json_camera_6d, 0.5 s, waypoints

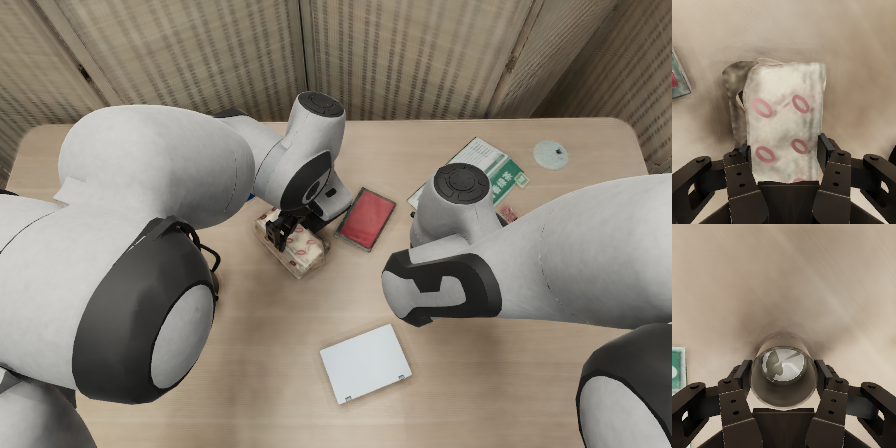R 164 86 885, 2 42 91, -67 68 -30, 54. L -88 25 925, -20 60 77, -67 49 -56, 51. Camera 880, -2 -42 -91
{"right": {"position": [0.164, 0.086, 0.885], "rotation": [0.740, 0.603, -0.297, -0.672, 0.676, -0.301], "gripper": 0.054}, "left": {"position": [-0.088, 0.025, 0.925], "rotation": [0.712, 0.632, -0.305, -0.671, 0.487, -0.559], "gripper": 0.051}}

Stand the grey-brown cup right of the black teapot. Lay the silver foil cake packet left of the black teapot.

{"right": {"position": [0.164, 0.073, 0.857], "rotation": [0.748, 0.597, -0.289, -0.663, 0.683, -0.307], "gripper": 0.040}, "left": {"position": [-0.088, 0.013, 0.896], "rotation": [0.718, 0.627, -0.302, -0.666, 0.493, -0.561], "gripper": 0.051}}
